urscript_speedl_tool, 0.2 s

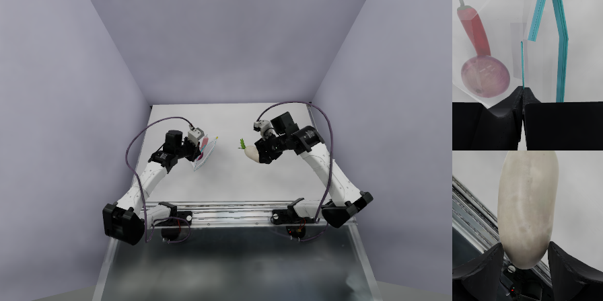R 149 684 360, -47 84 27, 70 16 70, 46. L -151 770 435, 54 62 57, 76 -7 -65, 1. Camera 951, -2 87 50, 100 2 0

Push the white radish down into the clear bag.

speedl(in_tool([-0.004, -0.006, 0.002, 0.25, -0.01, 0.66]), a=5) # right
rq_move(153) # right
speedl(in_tool([-0.040, -0.005, -0.036, 0.00, 0.31, 0.02]), a=5) # left
rq_move(255) # left
